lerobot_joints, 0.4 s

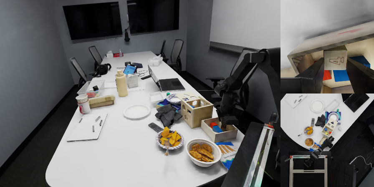R joints -43 125 68 -29 -2 98, 274 -247 54, 7 -1 -100, -63 78 -5, 26. Camera 83 550 602, 67 -62 -41, -71 -70 -10
{"j1.pos": -43.5, "j2.pos": 125.5, "j3.pos": 67.9, "j4.pos": -29.1, "j5.pos": -2.5, "j6.pos": 97.5, "grip.pos": 31}

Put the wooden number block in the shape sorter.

{"j1.pos": -43.5, "j2.pos": 121.5, "j3.pos": 69.1, "j4.pos": -34.0, "j5.pos": -2.5, "j6.pos": 97.6, "grip.pos": 24}
